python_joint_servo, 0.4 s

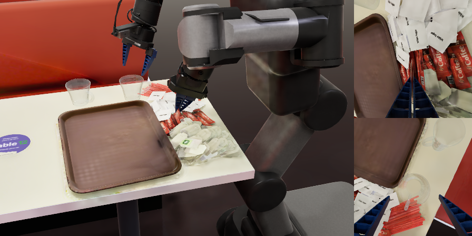R joints -16 -87 11 -125 103 -69 105, 352 -301 120, 31 16 -94, 46 -89 0, 101. L joints -99 27 -92 -125 -125 -70 -119, 256 -72 68, 30 -26 -92, -93 14 -34, 2. Camera 545 1001 739, -22 -82 -53, -97 26 0
right.servo_j([-0.272, -1.517, 0.188, -2.190, 1.791, -1.200, 1.836])
right.gripper.move(0.101)
left.servo_j([-1.730, 0.472, -1.599, -2.187, -2.183, -1.213, -2.086])
left.gripper.move(0.002)

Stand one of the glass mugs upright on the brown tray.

right.servo_j([-0.312, -1.431, 0.277, -2.147, 1.885, -1.200, 1.827])
left.servo_j([-1.667, 0.805, -1.552, -2.300, -2.140, -0.962, -1.916])
left.gripper.move(0.000)
